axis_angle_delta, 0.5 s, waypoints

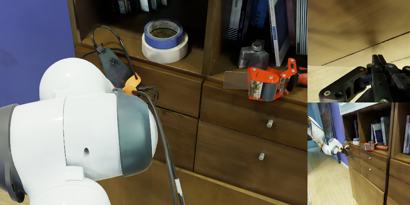R 635 278 192, 62 25 -74, -25 -83 -49, 0. Camera -158 -144 1062, 68 24 -70, 34 -94 0

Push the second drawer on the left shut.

position: 0.5 0.5 -0.5; rotation: 0.37 0.32 0.87 0.3
